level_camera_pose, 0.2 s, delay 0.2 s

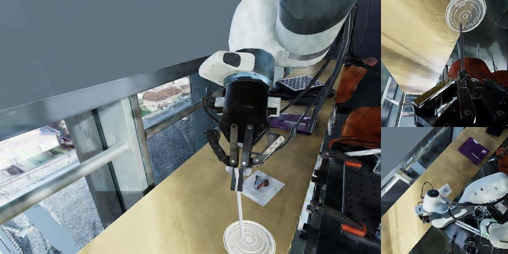R 55 228 272, -22 76 -61, 94 -2 -35, 6. Camera 505, -4 41 91, 100 9 0
R514557318478576439594498465006

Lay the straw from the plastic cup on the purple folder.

R516556318480577440594497465006
